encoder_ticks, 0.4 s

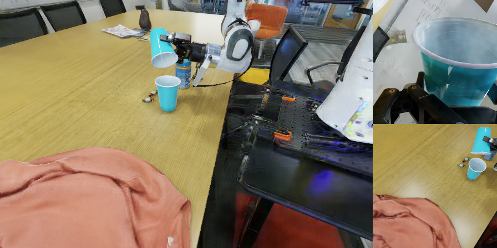R joints -13 50 -17 -126 131 72 -115, 602 -87 227, 86 47 17, -40 44 80, 76. Camera 200 568 450, 31 -73 -60, -91 -42 4
1905,2621,1854,612,3538,2871,734,76

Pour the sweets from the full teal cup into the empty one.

1905,2539,1863,558,3480,2960,989,76
